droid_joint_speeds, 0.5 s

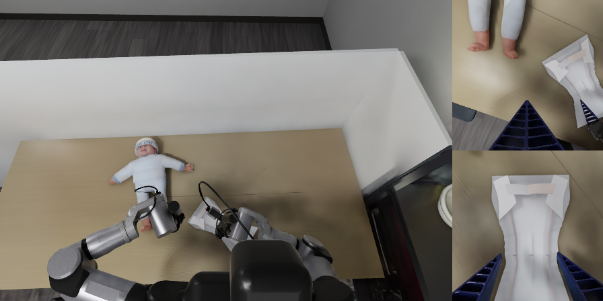R joints -42 -14 52 -100 -28 82 -77, 318 84 74, 23 37 -90, 84 -54 -1, 80. L joints -44 87 -40 -135 76 84 3, 287 286 213, 16 8 -98, 43 -90 0, 0. Camera 70 58 1257, 48 0 -88, 0 -100 0

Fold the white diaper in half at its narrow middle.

[-0.27, 0.13, 0.07, 0.33, -0.15, 0.04, 0.10, 0.23, 0.00, 0.00, 0.00, 0.00, 0.00, 0.00, 0.00, 1.00]
